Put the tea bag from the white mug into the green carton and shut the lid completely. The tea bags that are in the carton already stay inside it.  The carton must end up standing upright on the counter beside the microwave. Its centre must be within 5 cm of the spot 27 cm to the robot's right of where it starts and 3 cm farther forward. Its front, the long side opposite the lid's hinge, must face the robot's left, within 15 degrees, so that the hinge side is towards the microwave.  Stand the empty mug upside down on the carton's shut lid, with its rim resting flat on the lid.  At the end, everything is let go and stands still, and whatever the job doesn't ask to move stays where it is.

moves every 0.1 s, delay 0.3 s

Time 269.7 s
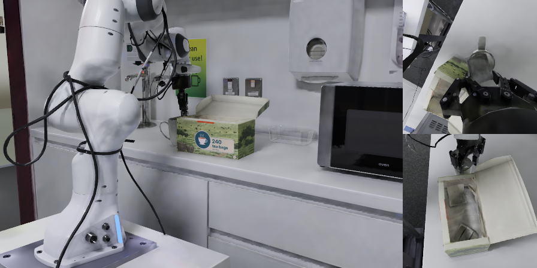C510 R484558637510599488502511599064e446462532

R501492499
R501493499
R501493499
R501494499
R501495498
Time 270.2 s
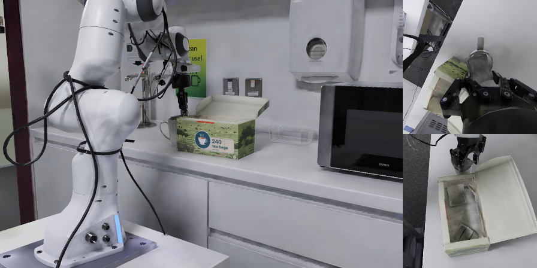C510 R484557638510599488502511599064e446462533

R500496498
R500497497
R500498497
R500498497
R500499497
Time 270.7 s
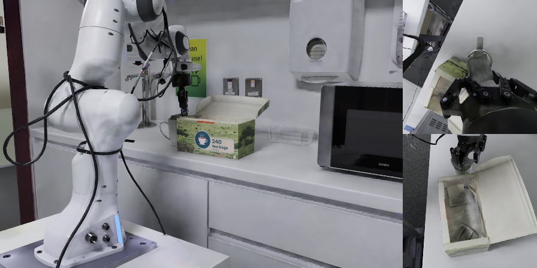C510 R484556638510599489502511599064e446462533

R500500498
R500501498
R500501498
R500501498
R500501498
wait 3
